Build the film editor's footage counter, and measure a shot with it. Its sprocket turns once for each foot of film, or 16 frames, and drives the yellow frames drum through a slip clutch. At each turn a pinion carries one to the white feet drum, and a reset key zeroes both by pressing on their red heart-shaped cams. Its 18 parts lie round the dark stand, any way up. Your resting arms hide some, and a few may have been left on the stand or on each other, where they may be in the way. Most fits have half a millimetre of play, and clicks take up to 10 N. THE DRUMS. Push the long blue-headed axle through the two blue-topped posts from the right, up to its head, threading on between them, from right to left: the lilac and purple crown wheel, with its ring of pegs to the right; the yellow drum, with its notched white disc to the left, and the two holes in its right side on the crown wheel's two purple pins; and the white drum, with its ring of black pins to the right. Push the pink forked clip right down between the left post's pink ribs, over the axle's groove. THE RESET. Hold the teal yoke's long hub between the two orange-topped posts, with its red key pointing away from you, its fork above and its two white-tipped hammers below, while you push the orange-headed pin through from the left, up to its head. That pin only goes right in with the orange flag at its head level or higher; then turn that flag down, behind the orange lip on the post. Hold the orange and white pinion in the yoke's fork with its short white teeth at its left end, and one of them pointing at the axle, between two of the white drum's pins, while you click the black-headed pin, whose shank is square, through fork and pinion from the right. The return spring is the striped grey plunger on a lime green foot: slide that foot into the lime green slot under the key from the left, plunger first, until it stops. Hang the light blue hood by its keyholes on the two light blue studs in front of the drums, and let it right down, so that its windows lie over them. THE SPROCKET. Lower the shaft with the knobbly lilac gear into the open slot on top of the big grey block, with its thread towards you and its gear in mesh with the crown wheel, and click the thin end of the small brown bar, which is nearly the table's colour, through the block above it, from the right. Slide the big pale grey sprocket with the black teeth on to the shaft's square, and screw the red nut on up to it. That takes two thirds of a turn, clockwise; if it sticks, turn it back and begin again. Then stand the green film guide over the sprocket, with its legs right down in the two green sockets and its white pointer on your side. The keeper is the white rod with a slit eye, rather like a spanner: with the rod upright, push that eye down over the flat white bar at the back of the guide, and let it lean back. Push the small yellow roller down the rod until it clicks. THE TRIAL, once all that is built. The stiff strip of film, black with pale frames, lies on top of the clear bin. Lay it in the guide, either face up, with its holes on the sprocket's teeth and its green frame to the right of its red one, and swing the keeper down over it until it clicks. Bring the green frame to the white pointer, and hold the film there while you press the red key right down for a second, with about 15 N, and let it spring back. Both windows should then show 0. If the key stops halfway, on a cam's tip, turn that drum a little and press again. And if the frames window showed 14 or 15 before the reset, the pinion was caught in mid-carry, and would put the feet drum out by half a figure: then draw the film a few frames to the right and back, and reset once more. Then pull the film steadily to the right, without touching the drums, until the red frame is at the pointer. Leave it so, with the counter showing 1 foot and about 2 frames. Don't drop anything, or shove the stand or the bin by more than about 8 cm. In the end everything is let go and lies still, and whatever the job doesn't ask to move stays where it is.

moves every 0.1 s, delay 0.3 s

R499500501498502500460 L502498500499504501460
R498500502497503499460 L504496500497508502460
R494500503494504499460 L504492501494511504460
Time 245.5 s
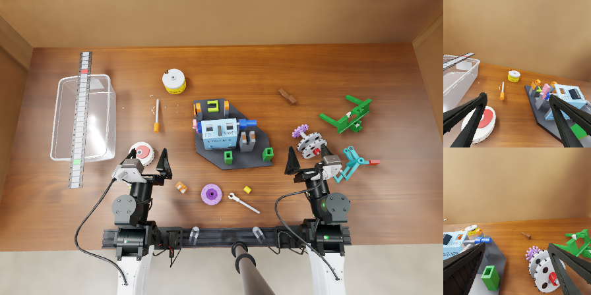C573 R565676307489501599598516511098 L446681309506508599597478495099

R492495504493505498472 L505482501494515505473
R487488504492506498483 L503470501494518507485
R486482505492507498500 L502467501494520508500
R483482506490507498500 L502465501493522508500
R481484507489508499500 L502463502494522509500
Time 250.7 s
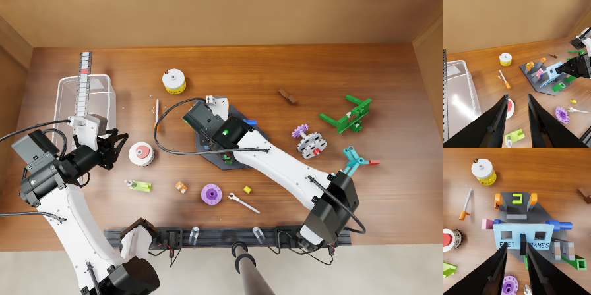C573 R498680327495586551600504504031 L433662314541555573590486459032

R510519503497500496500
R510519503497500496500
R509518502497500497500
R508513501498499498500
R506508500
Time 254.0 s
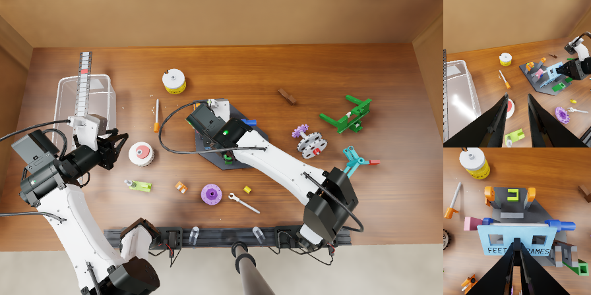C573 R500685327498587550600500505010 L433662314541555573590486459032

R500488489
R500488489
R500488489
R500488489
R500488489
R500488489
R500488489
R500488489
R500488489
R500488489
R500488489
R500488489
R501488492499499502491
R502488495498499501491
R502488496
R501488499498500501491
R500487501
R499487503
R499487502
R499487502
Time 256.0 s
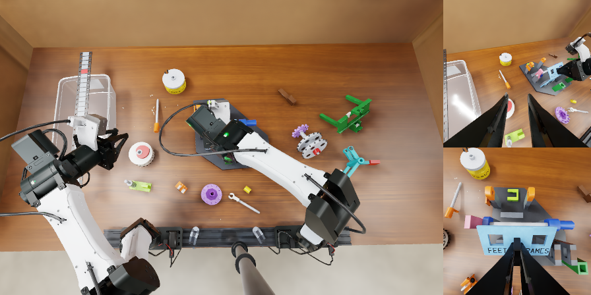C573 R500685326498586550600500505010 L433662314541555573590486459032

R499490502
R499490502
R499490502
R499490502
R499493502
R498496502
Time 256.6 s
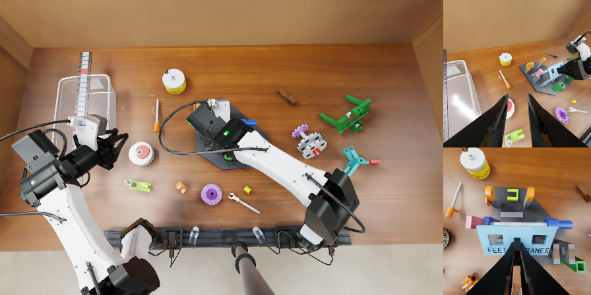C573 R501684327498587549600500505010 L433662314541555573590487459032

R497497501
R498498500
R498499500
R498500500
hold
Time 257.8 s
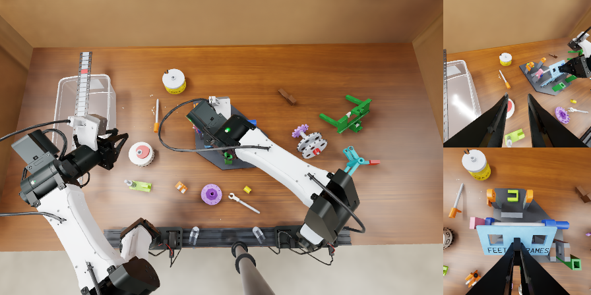C573 R500682327497588548600500505010 L433662314541555573590487459032

R498502498
R499502498
R500502499
R502502499
R502502499
R502502498
R502501498
R502501498
R501501497
R500501497
R500502496
R500501495
R501502493
R501502491
R502502490
R502502490
R502502490
R502502490
R502502490
R502502491
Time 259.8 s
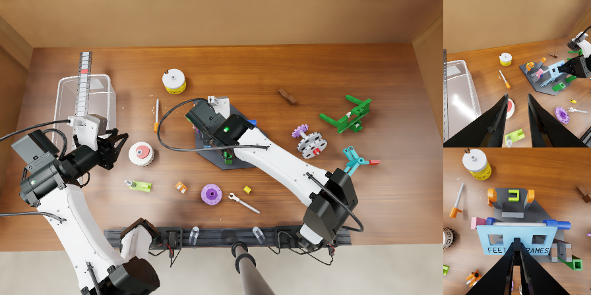C573 R500682327497588548600500505010 L433662314541555573590487459032

R501500494
R501499498
R501497501
R501497502
R501497502
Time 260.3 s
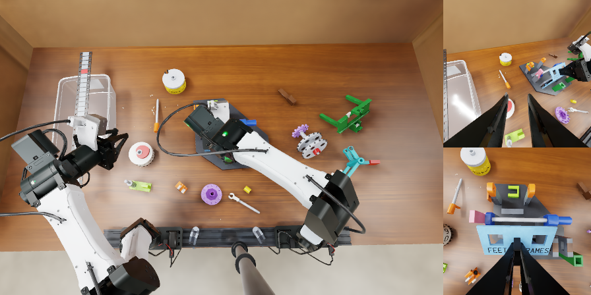C573 R500683324498588547600499505010 L433662314541555573590487459032

R501498502
R501498502
R501499502
R501499502
R501499501
hold
R502489498500500499491 L503502504500496501500
R504479494499500498491 L506505508500492501500
R499470497 L518515507499488499500
R491463503504500504491 L527527505495486496500
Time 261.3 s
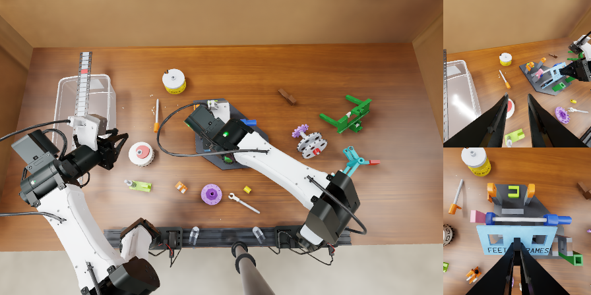C573 R501683323499589546600498505010 L431661315539554575591490460032

R489467505505499504491 L529533503493484494500
R490473504505498503491 L525535503492482494500
R491476509506495502491 L520535503492481495500
R492477512507493502491 L517535503493481496500
R492469518510489500491 L514533504494481497500
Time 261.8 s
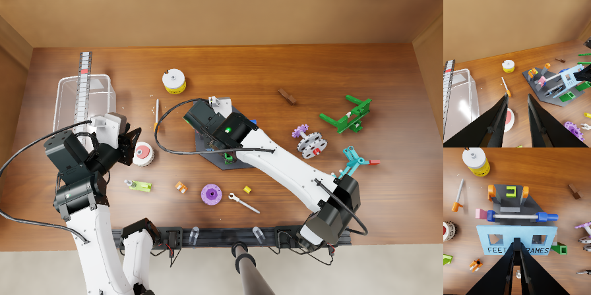C573 R502675322500589545600497505010 L442662318531549581594497466032

R492461524513486500491 L513532504494481498500
R493453529517484499491 L511530505495482499500
R498452531518484498491 L509528505496482500500
R500457527516485496491 L504525504497484501500
R502456527516486495491 L506527504497484501500
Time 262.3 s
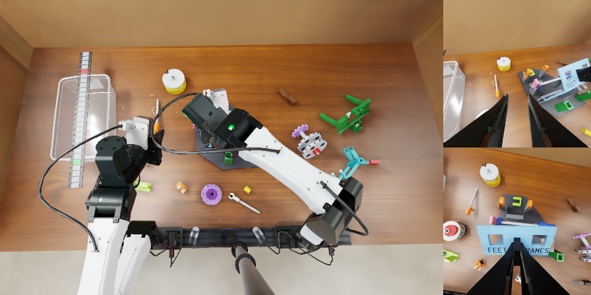C573 R499664327492584554599498517010 L456670320522550584597493478032

R503455528517486494491 L509528504497484502500
R503458526516488495491 L509528503497486502500
R506457527516488492491 L510529503497484502500
R508456528517488491491 L515530504498484503500
R507461526516490491491 L513529502498486503500
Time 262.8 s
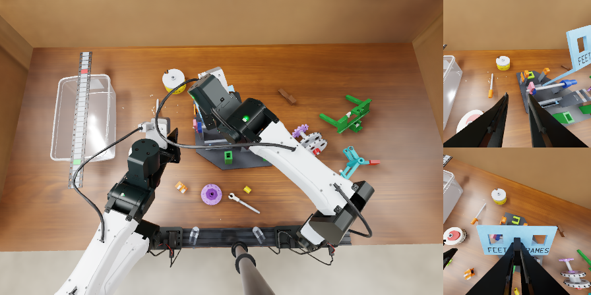C573 R499652335486575565595491531010 L464675321514549586599493488032

R510466529515491488491 L511530501497486504500
R512467532516491485491 L513528501498486504500
R509472529514493487491 L510524500498489504500
R512483533512494483491 L508516500500491503500
R513490538510494479491 L510510502501493503500
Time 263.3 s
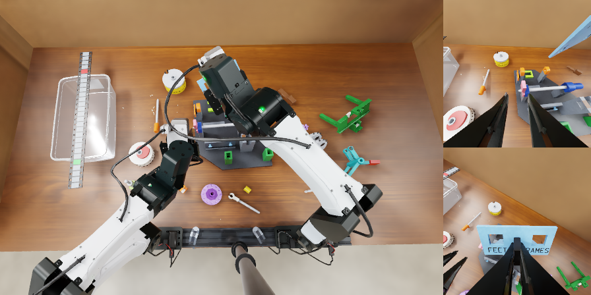C573 R503636343484562577588474540010 L474684323503552586600496500032

R509496534508495483491 L508507502501495503500
R512503536506496480491 L503502502501496502500
R514507539505496478491 L500496502503496500500
R510507534504497482491 L501496502502497500500
R514513535502498480491 L501497501502498501500
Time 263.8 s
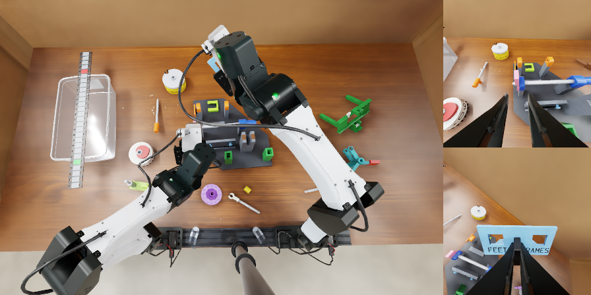C573 R508630352489555583580455540010 L478690322496554584600500504032

R515516536501498479491 L501498501
R513514533501498482491
R517520534499498481491
R517523534498498480491
R515520531498498482491
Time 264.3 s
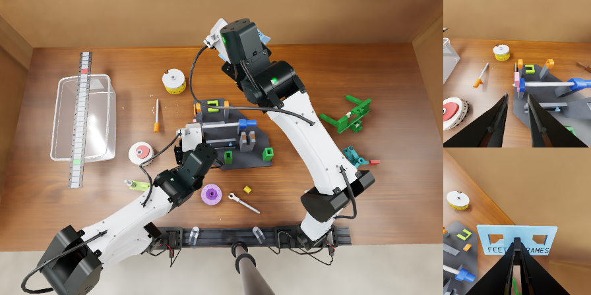C573 R514633362499554584566437541010 L478690323495553585600499506032

R518525531497498481491
R519528531496498480491
R518525528496498482491
R520529528494498482491
R522531528493498481491
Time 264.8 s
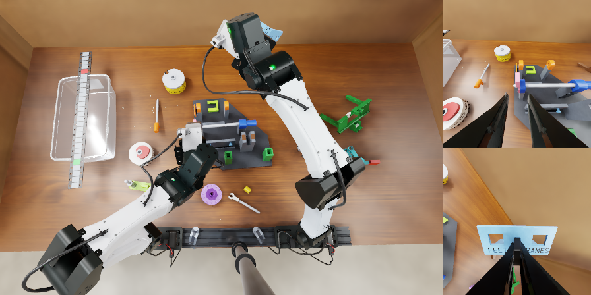C573 R521640371510556582551426545010 L478689323494552585600500507032

R520528525494498483491
R523534523492498482491
R525536522490497481491
R522534520490498483491
R524538520489497482491
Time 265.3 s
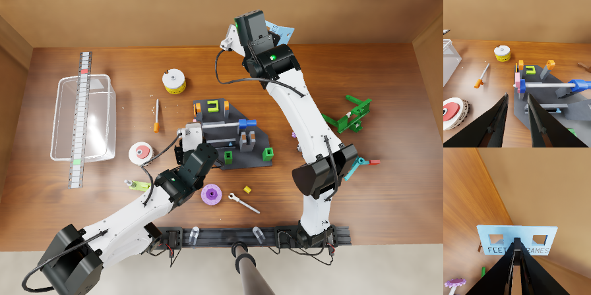C573 R530650378520559578534421551010 L478689323494552585600500507032

R526538519489497482491
R523533516490497484491
R526537515488497483491
R528541515486496483491
R524538513487496485491
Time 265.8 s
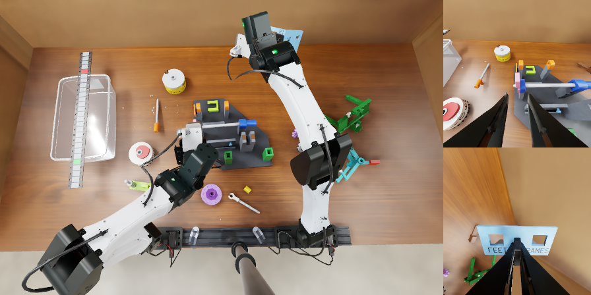C573 R538660383530564571518423562010 L478689323494552585600500507032

R527538512487496484491
R529538511486496484491
R525535509487496485491
R528541508485496485491
R530542506483495485491
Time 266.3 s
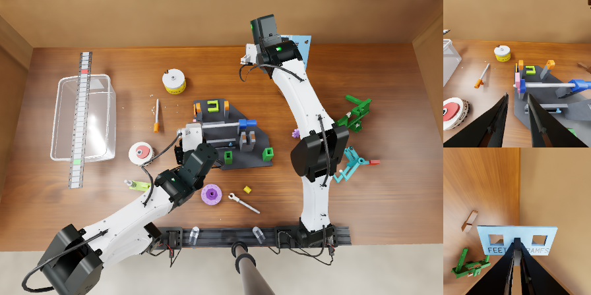C573 R548671386538568563503431572010 L478689323494552585600500507032

R526538505485496487491
R529541504483495486491
R530542503482495486491
R526537502484495487491
R529538501483495487491
